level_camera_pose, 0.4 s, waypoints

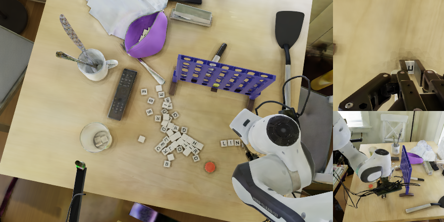R 258 1029 66, 1 100 -2, 7 -2 -100, 17. Camera 1051, 1 99 17, 100 -1 0
R564757267501600498507498400017

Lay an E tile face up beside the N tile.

R564759268500600500507500400000
